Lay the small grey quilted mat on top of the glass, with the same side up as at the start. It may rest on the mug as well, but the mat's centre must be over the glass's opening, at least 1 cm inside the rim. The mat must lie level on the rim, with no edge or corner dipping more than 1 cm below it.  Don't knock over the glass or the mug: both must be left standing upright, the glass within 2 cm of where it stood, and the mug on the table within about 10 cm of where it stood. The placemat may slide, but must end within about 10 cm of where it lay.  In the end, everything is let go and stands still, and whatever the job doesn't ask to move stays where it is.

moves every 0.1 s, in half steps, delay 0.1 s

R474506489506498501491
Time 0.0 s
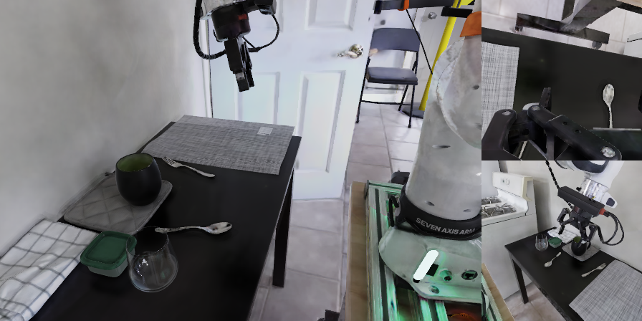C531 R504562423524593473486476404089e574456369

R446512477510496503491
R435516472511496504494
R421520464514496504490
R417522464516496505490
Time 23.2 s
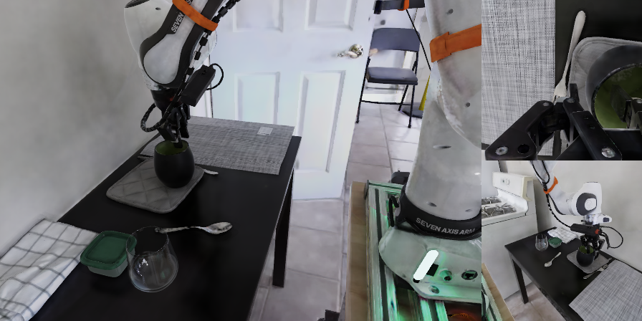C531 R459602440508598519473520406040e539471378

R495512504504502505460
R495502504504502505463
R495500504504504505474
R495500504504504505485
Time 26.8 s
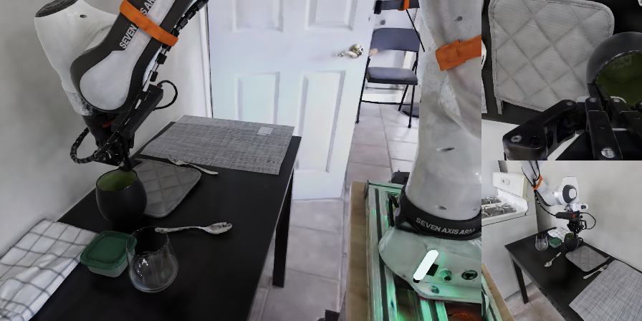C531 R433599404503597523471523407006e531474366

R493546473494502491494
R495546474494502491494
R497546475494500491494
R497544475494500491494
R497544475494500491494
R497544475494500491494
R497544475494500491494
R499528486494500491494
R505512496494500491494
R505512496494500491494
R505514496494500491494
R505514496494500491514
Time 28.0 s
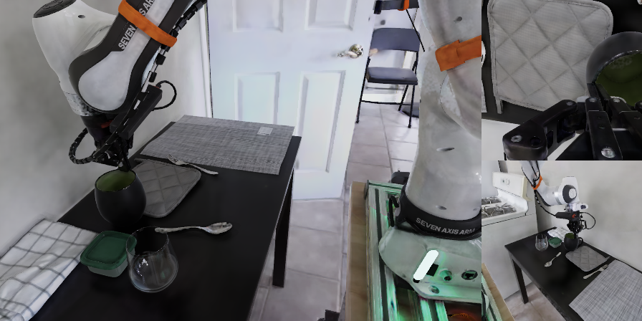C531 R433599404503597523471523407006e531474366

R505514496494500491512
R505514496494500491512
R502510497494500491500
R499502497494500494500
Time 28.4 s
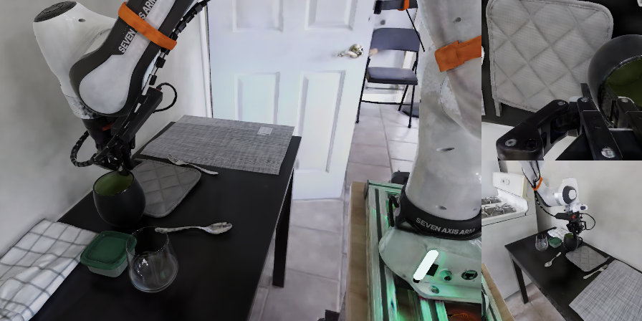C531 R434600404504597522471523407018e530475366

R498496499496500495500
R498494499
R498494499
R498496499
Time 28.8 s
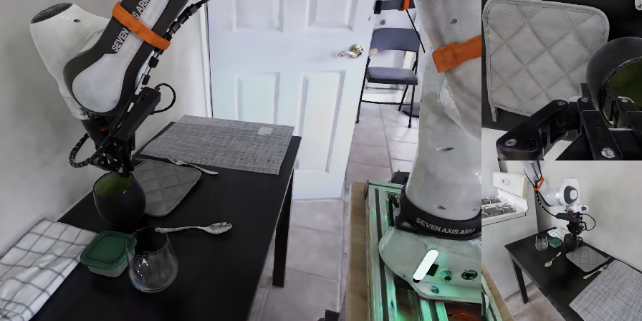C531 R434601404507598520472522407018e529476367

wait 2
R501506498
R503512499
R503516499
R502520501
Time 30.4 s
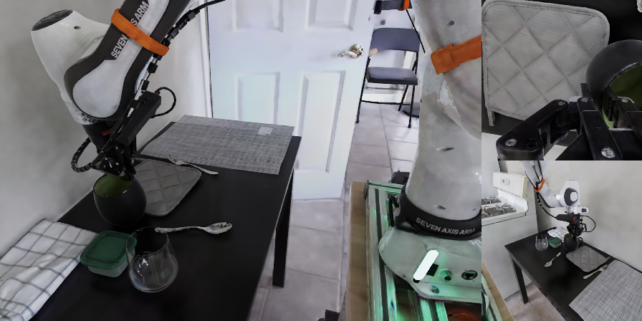C531 R434603404508598520472522406018e528477367

R499504502
hold
hold
R504500500
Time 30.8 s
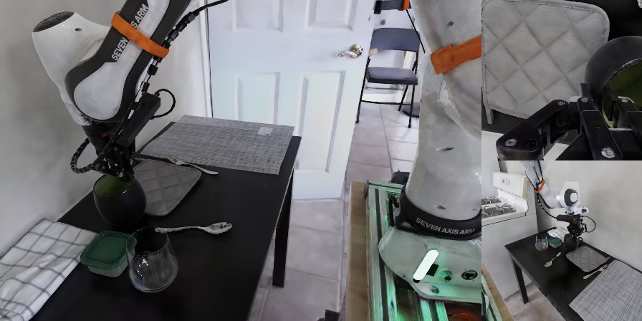C531 R433604404507598520472521406018e528477367

R504500500
R505500499
R505500499500500500481
R503498499500500500481
R503498499500502500485
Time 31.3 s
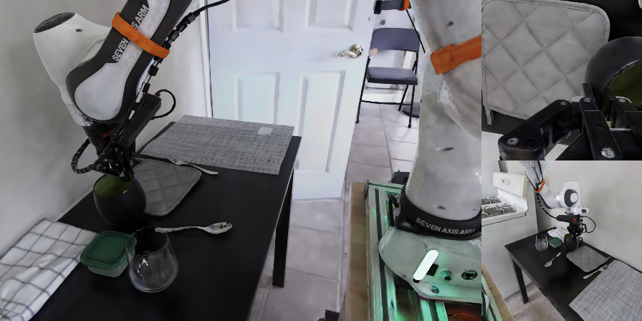C531 R434605404507598520472521406008e528477367

R501496498500500500492
R497492501500500500493
R496490500501500503493
R496490500
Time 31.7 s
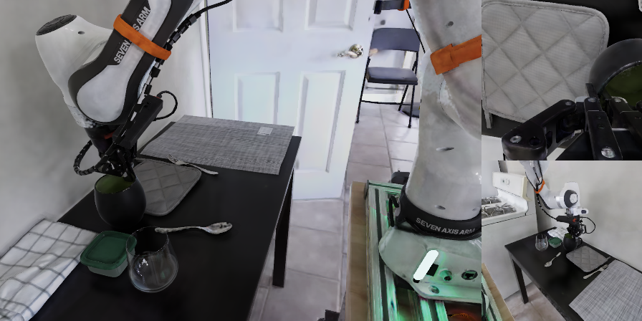C531 R434605404507598520472521406007e528477367

R496490500
R498490499
R500492500
R499482497
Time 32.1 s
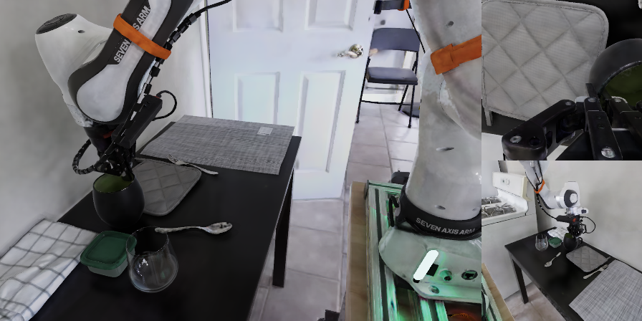C531 R434605404506598520472521406007e528477367

R499472495
R495478485
R493488477
R496498476
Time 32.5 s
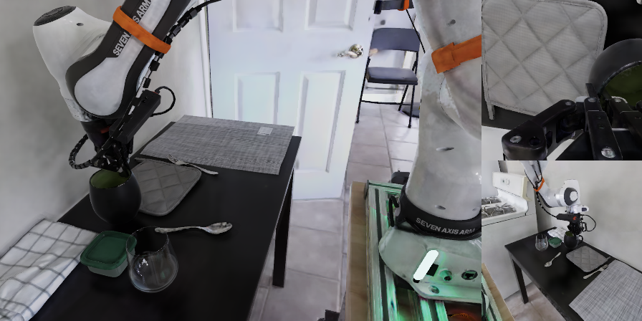C531 R432601403504598520471521406007e529476367

R500510481499500495493
R502518489500500493493
R503524495500502493493
R503526495500502493493
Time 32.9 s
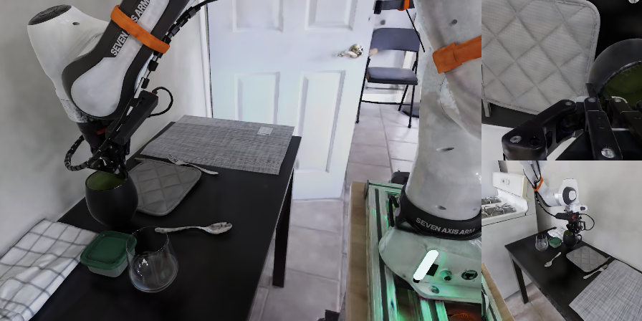C531 R431602402504598520472521406007e529476366

R500528496
R500528496
R498526496
R495522497
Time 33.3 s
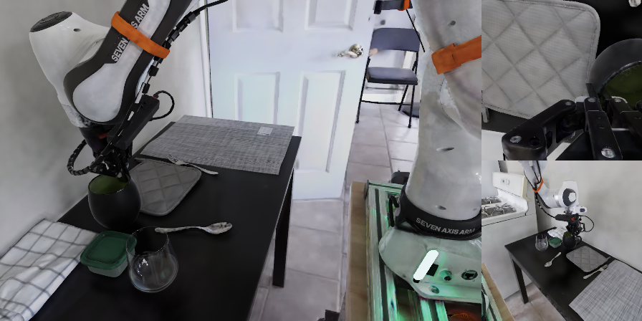C531 R433604402506598520471521407007e528477366

R493518496
R490514497
R490512497
R490512497
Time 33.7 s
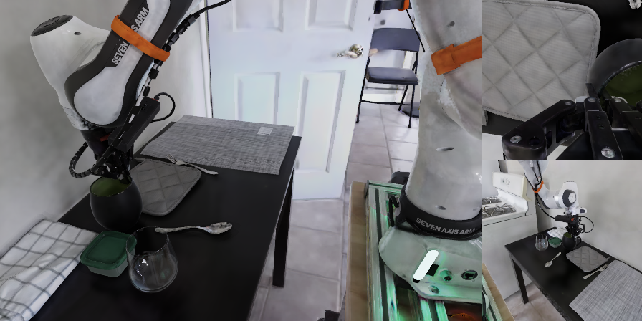C531 R433605401506598520471521407007e527478366

R490510497
R492508498
R496504500
hold
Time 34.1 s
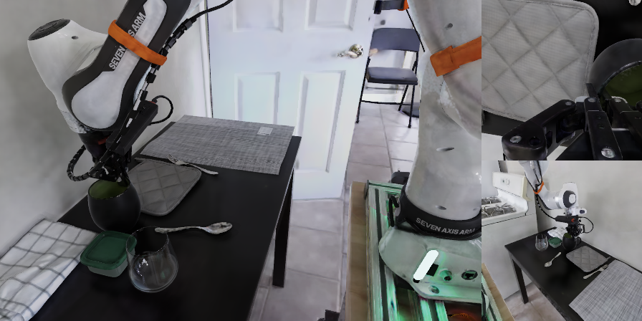C531 R431607401506598521472521407007e526479366

hold
R505500499
R505500499
R505500499
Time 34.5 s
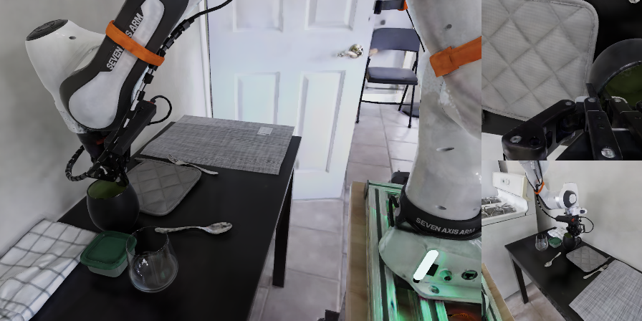C531 R431607401507598520471522407007e526479366

R504500500
hold
R503504499
R503508499
R503508499
R503508499
R503508499500500500524
R503508499500500500524
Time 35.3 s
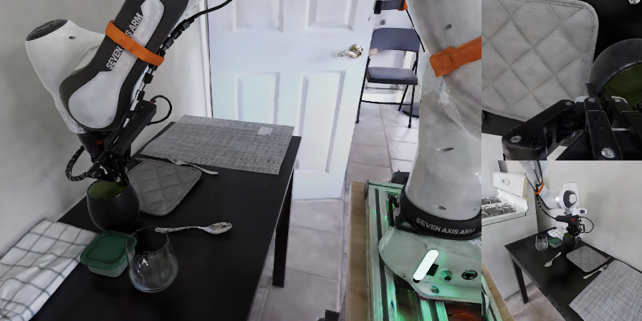C531 R431607401507598520471522407008e526479366

R503508499500500500523
R503508499500500500512
R503506499
hold
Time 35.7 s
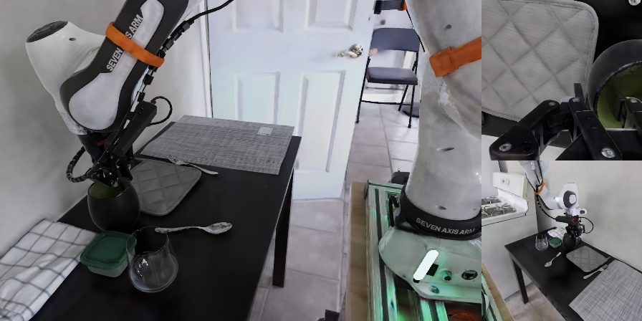C531 R432607401508598520472522407031e525479366

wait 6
R497470493
R496438488
R494410482
R497388477
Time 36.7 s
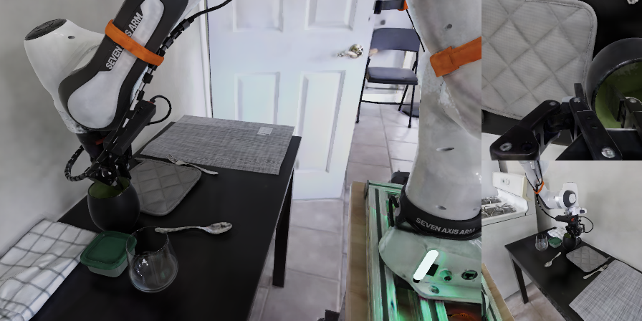C531 R431605400506598520471521407031e526478366

R497410512499502506514
R494438548499502513514
R497468575497504517511
R495488593497502521516
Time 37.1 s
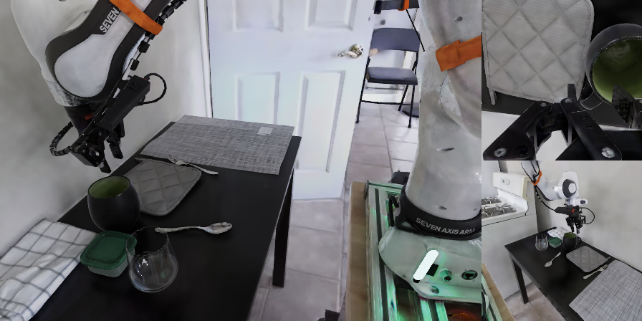C531 R428593402502598521469520407044e531474366

R493496601494500525515
R491494600496500526512
R496494572498498520500
R491502569497498521518
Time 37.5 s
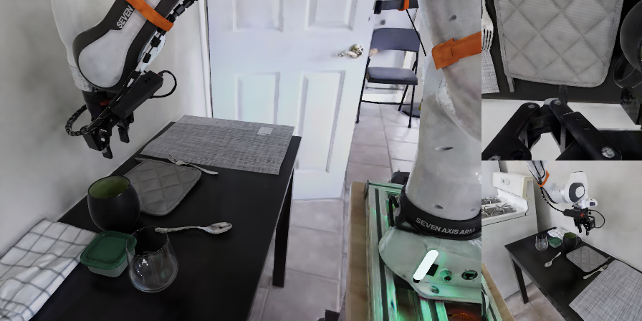C531 R426592418489597519464514408060e532474371

R485510568497498524518
R479518581497500528515
R485518563498498522505
R480536556499498518505
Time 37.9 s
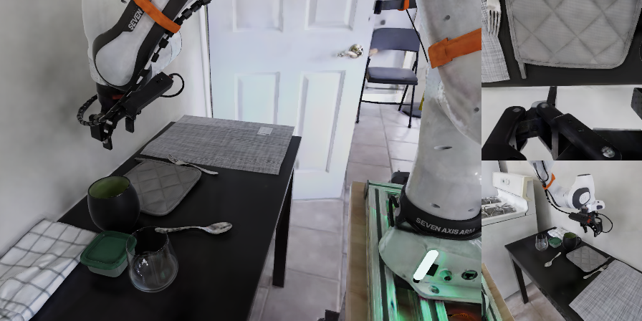C531 R423593428477596519460508409078e532475375

R473552549498496515505
R464566548498496515500
R469554540499496509500
R463562538499496509500
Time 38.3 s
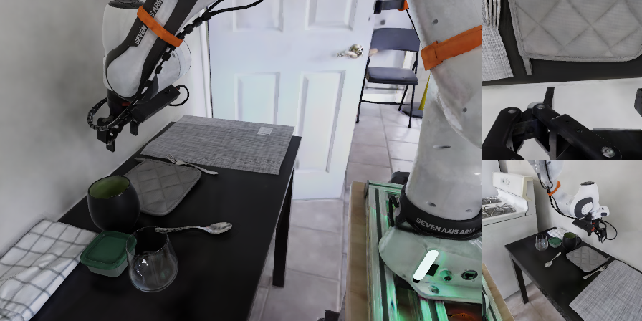C531 R422599433471594518459505409083e530479379

R455570531499496509500
R450576528501496510500
R458566526500496507500
R461562526500496507506
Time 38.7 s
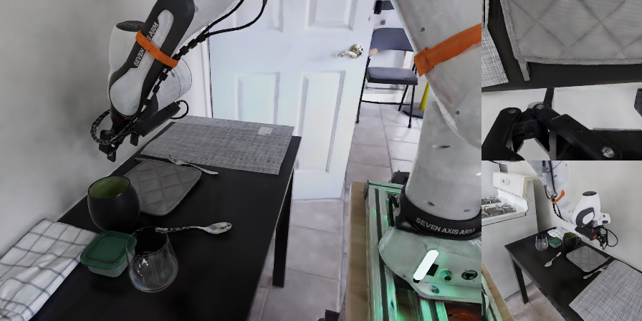C531 R418611436468593518459503409083e524486383

R462552524500496507506
R464544525500496507500
R468540523500496507500
R471534520501496505500
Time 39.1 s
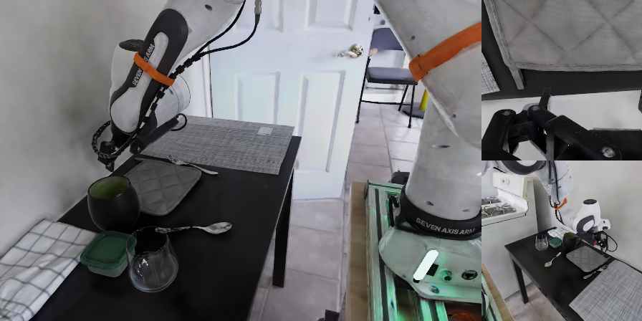C531 R415618438465592517458502409089e520492386

R475528518501496505500
R476524516
R478522517
R479522515
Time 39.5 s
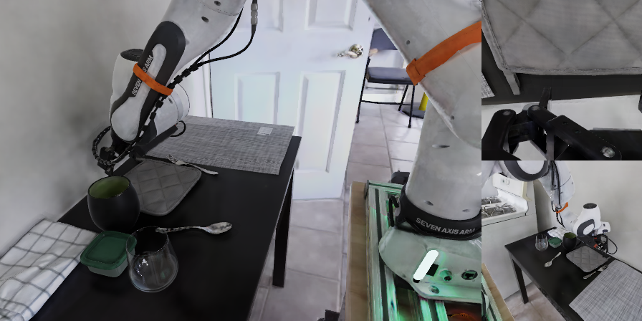C531 R413621439464592518458501409089e519495387

R481522516500496504500
R482516515
R485512514
R486506515
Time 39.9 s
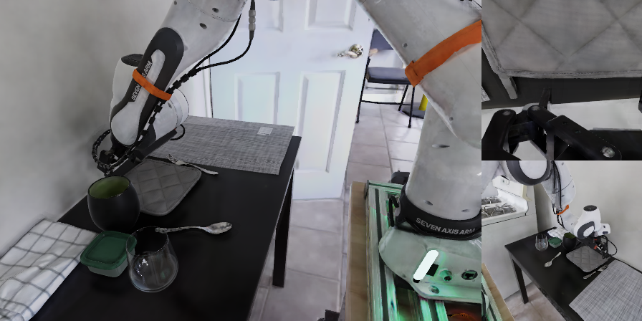C531 R413623439463591517458500409089e518497388

R487504513
R488502512
R491504511
R493504508
